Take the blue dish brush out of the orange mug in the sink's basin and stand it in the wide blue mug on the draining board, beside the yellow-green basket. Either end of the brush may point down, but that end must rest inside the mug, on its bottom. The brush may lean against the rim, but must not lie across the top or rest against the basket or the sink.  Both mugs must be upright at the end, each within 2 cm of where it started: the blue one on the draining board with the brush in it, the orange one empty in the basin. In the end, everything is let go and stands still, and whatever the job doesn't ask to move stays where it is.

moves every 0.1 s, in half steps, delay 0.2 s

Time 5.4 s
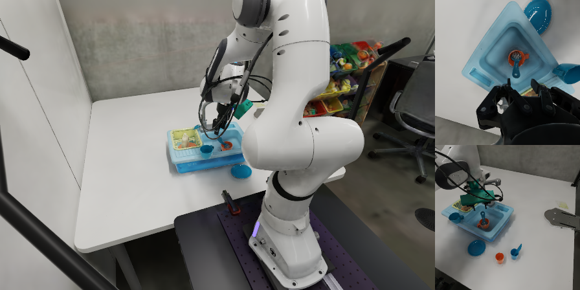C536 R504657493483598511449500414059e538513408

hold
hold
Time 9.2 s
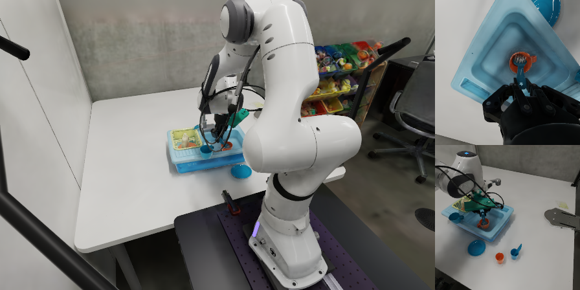C536 R504672495490599507443500418027e531523416

hold
hold
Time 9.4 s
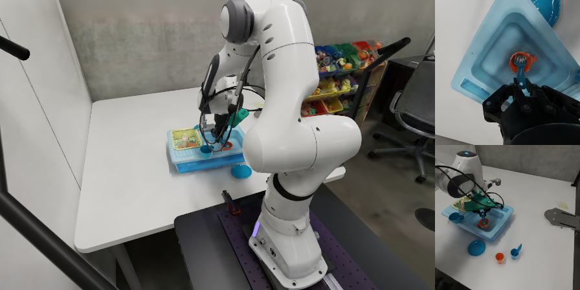C536 R504672495490599507443500418027e531523416

hold
hold
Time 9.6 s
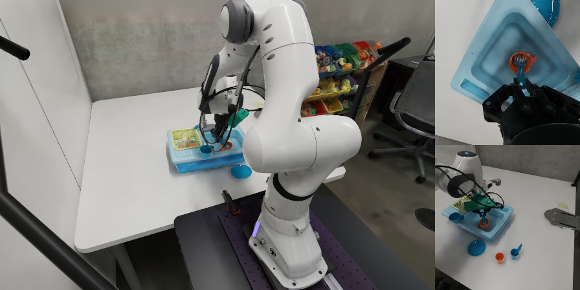C536 R504672495490599507443500418027e531523416

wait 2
R502482498
R503464492
R503440492
R503418492
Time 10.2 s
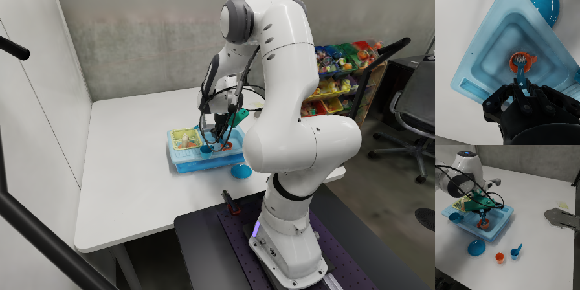C536 R504672495490599506443500418026e531523416

R501388492502502500490
R501368490502504502490
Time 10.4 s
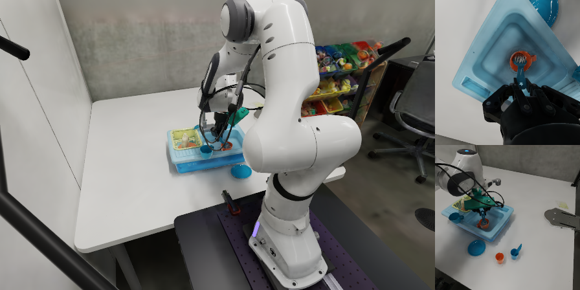C536 R504669496490599506443499418026e531522415

R497354474504510501490
R492346457506514503490
